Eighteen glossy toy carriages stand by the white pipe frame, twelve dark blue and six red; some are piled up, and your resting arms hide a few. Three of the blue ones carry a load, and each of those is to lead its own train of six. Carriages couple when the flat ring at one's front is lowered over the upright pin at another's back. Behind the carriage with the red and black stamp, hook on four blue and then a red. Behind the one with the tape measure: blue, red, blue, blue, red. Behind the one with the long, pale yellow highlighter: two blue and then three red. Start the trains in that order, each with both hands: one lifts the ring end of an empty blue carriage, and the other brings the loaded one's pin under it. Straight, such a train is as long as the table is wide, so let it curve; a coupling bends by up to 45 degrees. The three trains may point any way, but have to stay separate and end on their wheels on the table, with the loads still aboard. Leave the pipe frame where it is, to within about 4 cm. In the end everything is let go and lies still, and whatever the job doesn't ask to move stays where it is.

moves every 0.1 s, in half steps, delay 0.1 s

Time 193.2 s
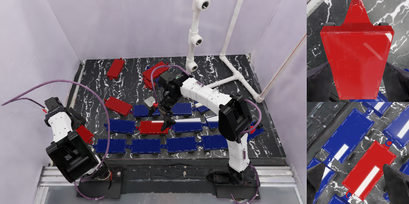C557 R489692345433554449441502580091 L388714349474593527563495577071

R498500503
R498500503
hold
hold
R500502504
R500502504
R500502504
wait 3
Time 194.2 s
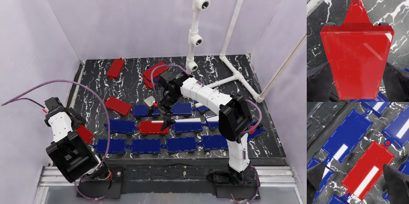C557 R488692346433554450441501581091 L388714349475593527563495577071

L502508497497500498490
L503516492493500496490
L503520492492500495490
L503520492492500495490
L503512495495500497490
L502506497
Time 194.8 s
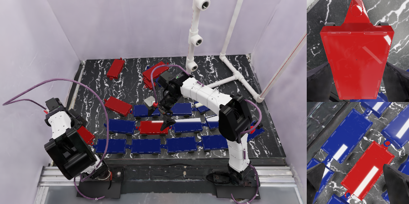C557 R488692346433554450441501581091 L389717348477594523563496578071

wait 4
L500510496495500497490
L502518494492500495490
L504530491488500490490
L506534490486500489490
